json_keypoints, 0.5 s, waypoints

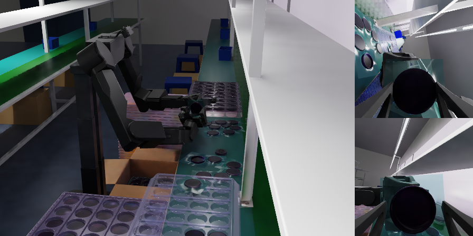R 422 0 176, 23 84 49, 92 -36 17, 81. L 426 15 178, 14 -98 12, -21 8 97, 60. Camera 518 -1829 799, -10 93 -34, 99 10 0
{"right": {"points": [394.1, -101.0, 117.6, 376.0, 17.8, 167.6, 468.5, -18.3, 185.2]}, "left": {"points": [409.4, 133.1, 164.1, 417.5, 18.5, 217.0, 434.7, 11.7, 139.1]}}

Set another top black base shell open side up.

{"right": {"points": [394.4, -99.2, 116.1, 390.6, 13.7, 169.0, 453.2, -10.6, 181.3]}, "left": {"points": [409.4, 133.4, 164.0, 419.4, 18.5, 212.5, 434.5, 12.6, 143.8]}}
